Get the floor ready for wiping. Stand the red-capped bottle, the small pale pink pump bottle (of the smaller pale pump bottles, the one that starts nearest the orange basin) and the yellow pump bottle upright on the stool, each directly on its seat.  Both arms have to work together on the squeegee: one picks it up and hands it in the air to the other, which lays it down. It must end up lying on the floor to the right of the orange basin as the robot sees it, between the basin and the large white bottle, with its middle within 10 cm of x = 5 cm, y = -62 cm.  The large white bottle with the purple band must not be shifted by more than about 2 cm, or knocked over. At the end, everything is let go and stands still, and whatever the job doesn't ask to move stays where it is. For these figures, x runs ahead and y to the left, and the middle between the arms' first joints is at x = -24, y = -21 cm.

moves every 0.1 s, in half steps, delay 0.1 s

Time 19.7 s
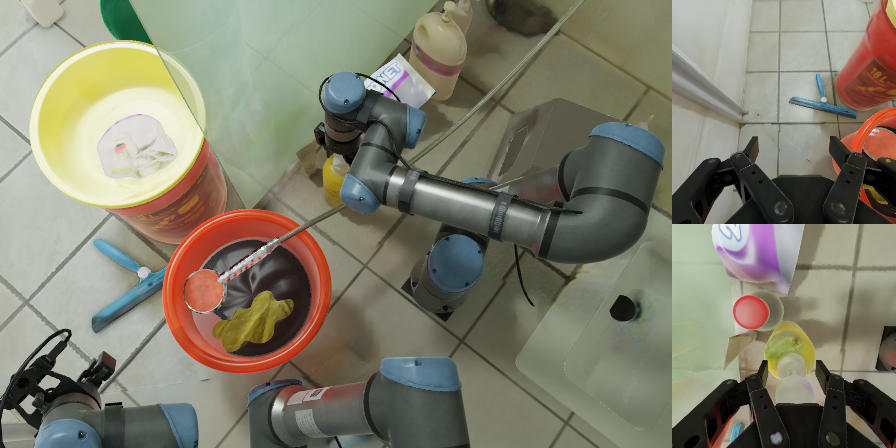C572 R502808388500600500579500439047 L390752261462587531562499578088

R500498500500500500460
R500498500500500500464
R500498500500500500464
R488474495501502501464
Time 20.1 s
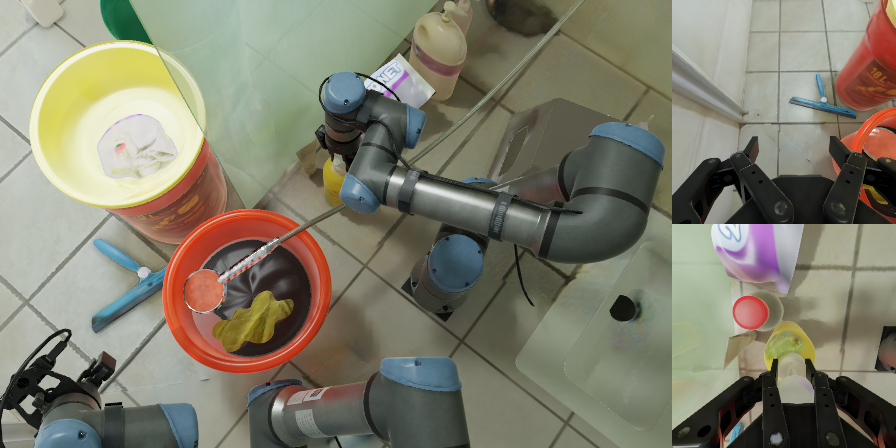C572 R503808388500600500579499439036 L390752261462587531562499578088

R480452490
R460420482501504501490
R451406477500506500490
R432396470500516500490
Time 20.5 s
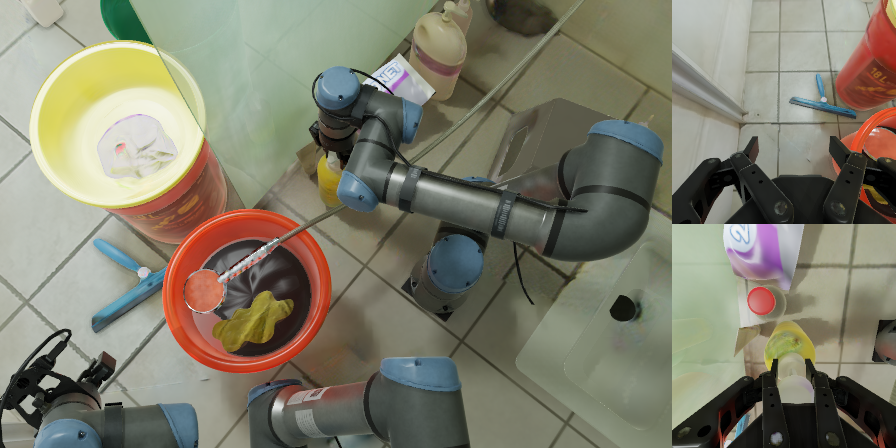C572 R495794384500600500577500436036 L390752261462587531562499578088

R426402465500522500490
R421404462500528500490
R423404462500526500490
R443396467500528500490
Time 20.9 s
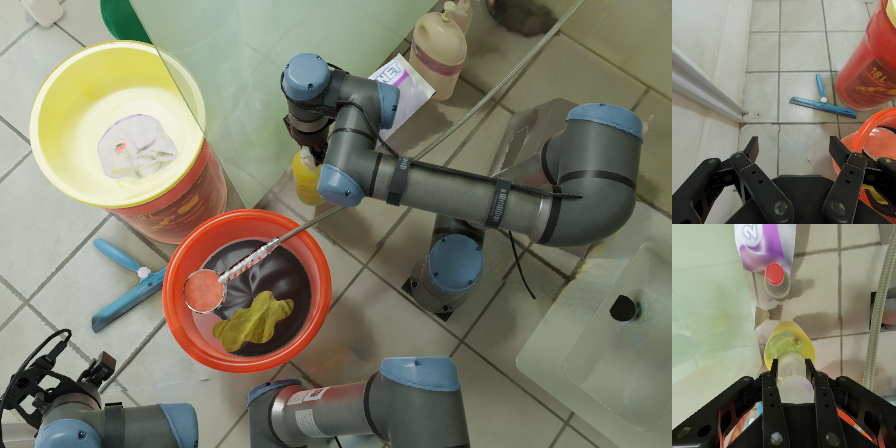C572 R483778378500600500567500425036 L390752261462587531562499578088

R461388469500528500490
R499394480500532500490
R522410488500536500490
R559424500500540500490
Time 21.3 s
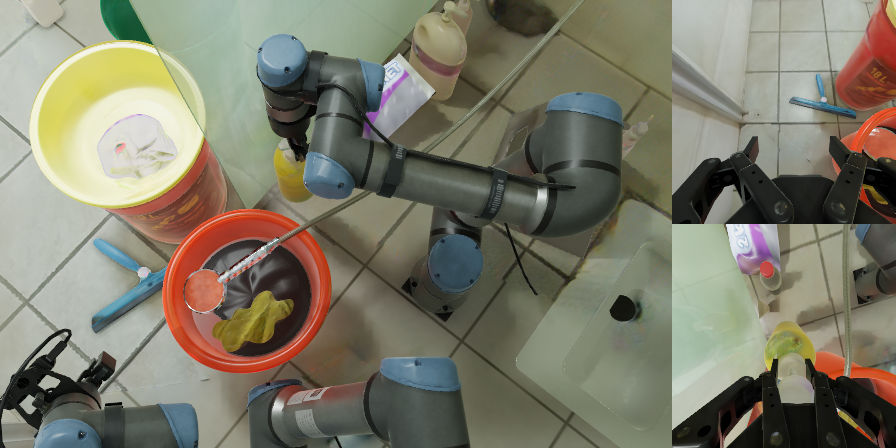C572 R480759374501600500551500414036 L390752261462587531562499578088

R577424505501542501490
R598426512500540500490
R602428513500536500490
R608428515500534500490
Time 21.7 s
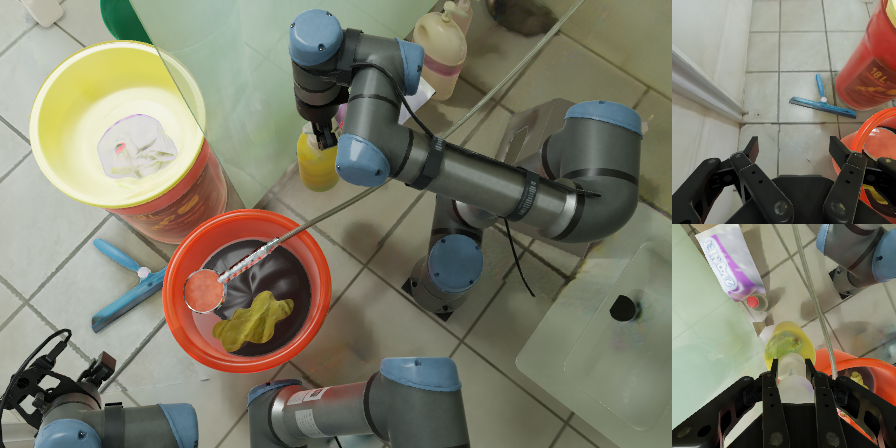C572 R499744376501600500525500403036 L390752261462587531562499578088

R607430514501534501490
R608428515501536501490
R607430514500536500490
R607430514500536500490
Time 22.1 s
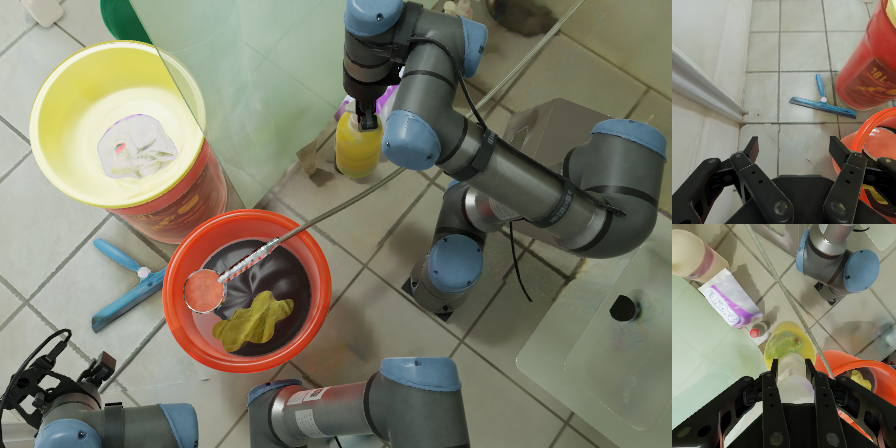C572 R516733379501600501505501400036 L390752261462587531562499578088

R607430514499536501490
R607430514500536503490
R607430514500536500490
R605432513500536500490
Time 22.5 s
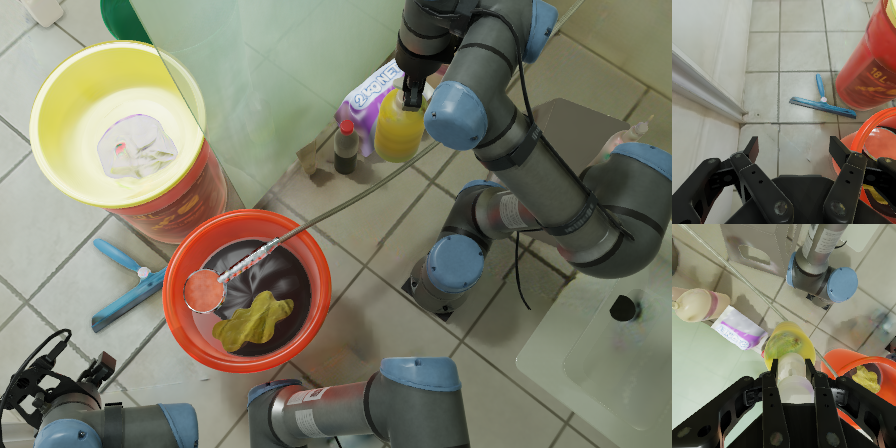C572 R536720381500600500482500402036 L390752261462587531562499578088

R607430514500536500490
R607430514500536500490
R607430514500534500490
R604434514500534500490
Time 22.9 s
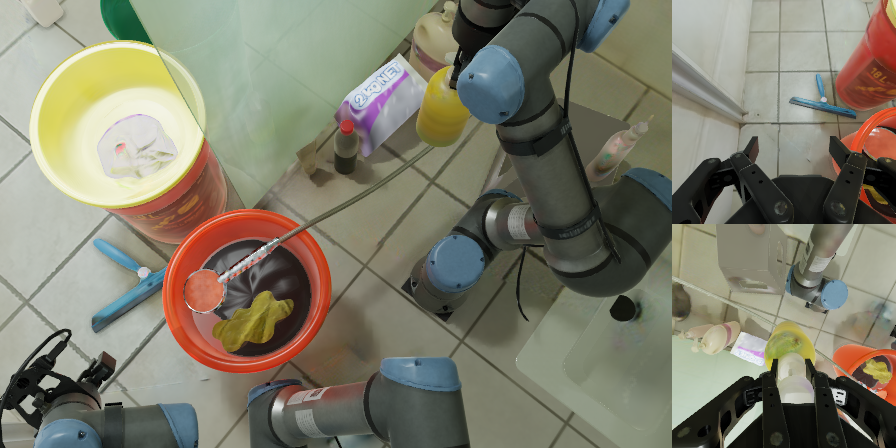C572 R556707384500600500460500408036 L390752261462587531562499578088

R601436514500534500490
R580448511500528500490
R561460507500520500490
R530482503500510500490
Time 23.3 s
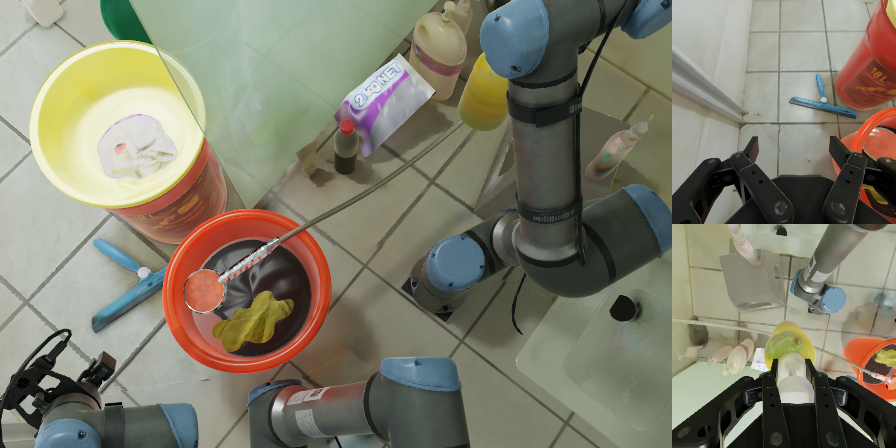C572 R571697386500600500444501417036 L390752261462587531562499578088

R511492502
hold
hold
hold
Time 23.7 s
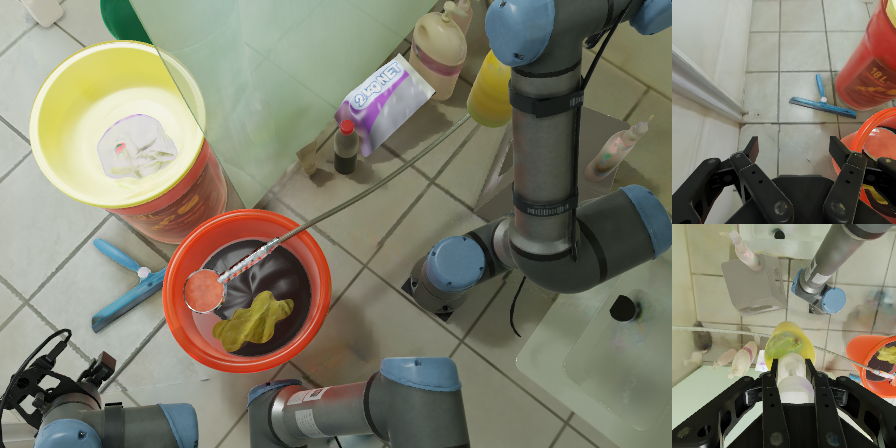C572 R573696386500600500443501418036 L390752261462587531562499578088

hold
R503504506
R512514522500504500490
R526530546500508500490
R547546567500514500490
R571562579500516500490
R600578584500520500490
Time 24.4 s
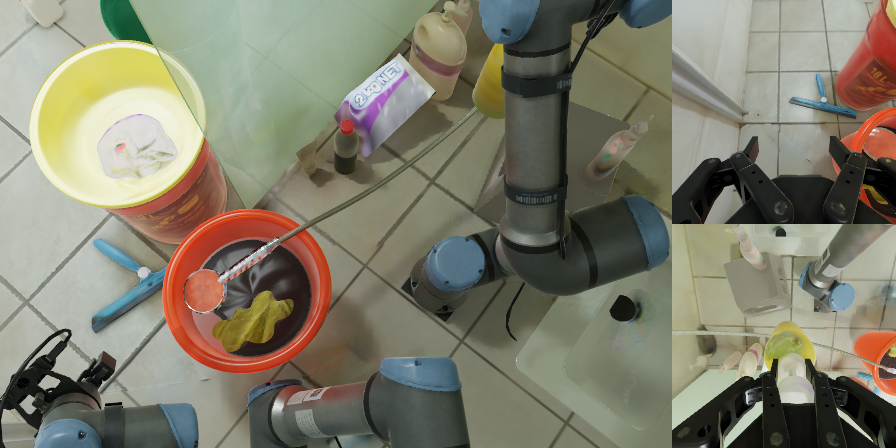C572 R580703397500600501437501423036 L390752261462587531562499578088

R626594578499520501490
R653604564499522501490
R670612543499522501490
R678616517500524500490
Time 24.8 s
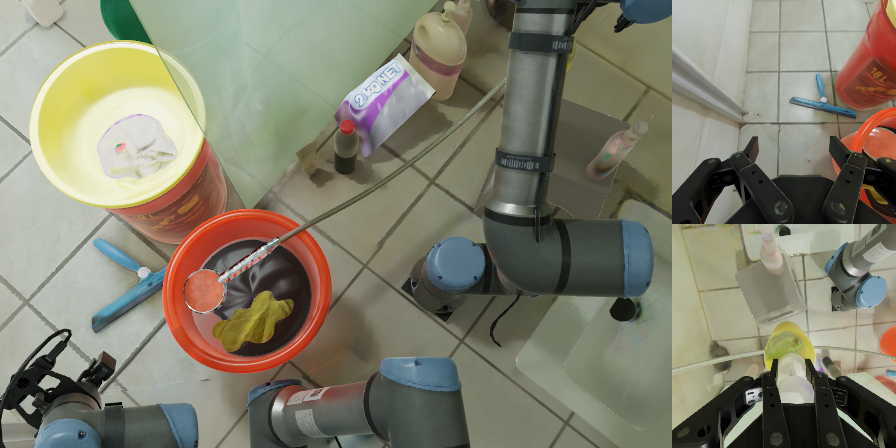C572 R607722410500600500427500432036 L390752261462587531562499578088

R674614491500522500490
R662606472500520500490
R637592460500516500490
R603572462500512500490
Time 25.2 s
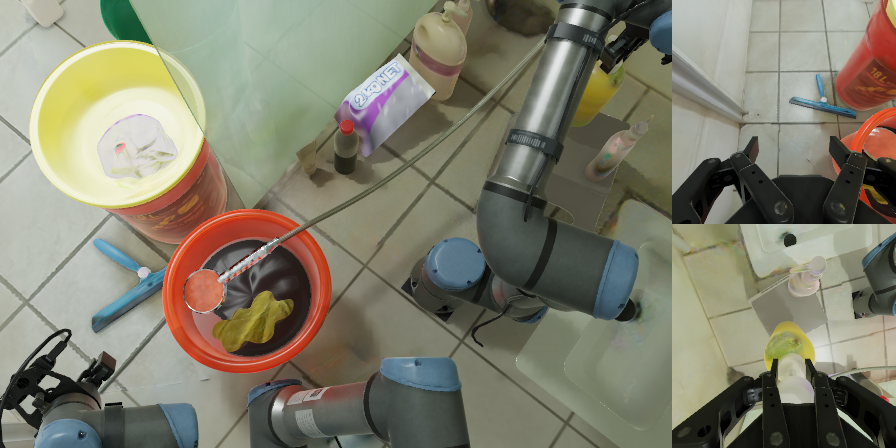C572 R637741406500600500418500442036 L390752261462587531562499578088

R563544473500506500490
R528520488
R507506495
hold
